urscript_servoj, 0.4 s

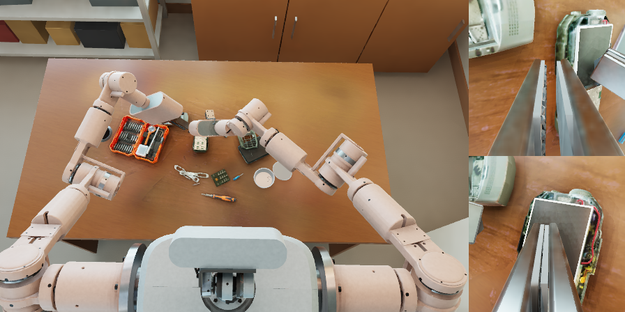R joints -36 109 37 -39 31 55 39, 557 107 38, 40 39 -83, 21 -92 -33, 0. L joints -134 -92 114 -55 -48 85 -19, 564 170 42, -1 -57 -82, -3 -82 57, 5. Camera -28 -7 1246, 37 0 -93, 1 -100 1
servoj([-0.6196, 1.8964, 0.6462, -0.6813, 0.5418, 0.9561, 0.6851]) # right
rq_move(255) # right
servoj([-2.3385, -1.6016, 1.9855, -0.9613, -0.8423, 1.4760, -0.3352]) # left
rq_move(240) # left

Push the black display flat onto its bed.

servoj([-0.6198, 1.9057, 0.6439, -0.6780, 0.5369, 0.9632, 0.6935]) # right
rq_move(241) # left
